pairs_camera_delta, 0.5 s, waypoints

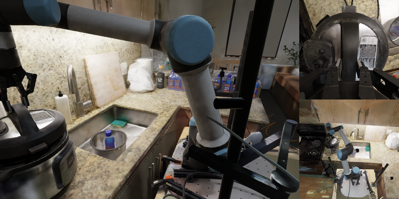R -386 14 474, 0 93 37, 64 -29 71, 28. Camera 661, 0 -93 -37

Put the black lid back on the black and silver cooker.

position x=-6 y=+25 z=+6 rotation rx=+0.0 ry=+0.0 rz=-0.1 grip=-28
